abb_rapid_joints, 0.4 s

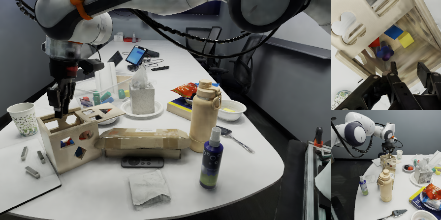R joints 24 57 -9 -55 21 117 -27, 757 301 168, 4 22 -98, -60 79 15, 37. Camera 189 568 450, 50 -75 -44, -82 -57 3
MoveAbsJ [23.6,56.7,-9.3,-54.5,21.3,116.8,-26.8], vmax, fine, tool0;
g_MoveTo 36.9;

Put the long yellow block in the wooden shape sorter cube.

MoveAbsJ [24.8,41.9,-13.1,-75.6,21.1,120.3,-20.4], vmax, fine, tool0;
g_MoveTo 66.9;
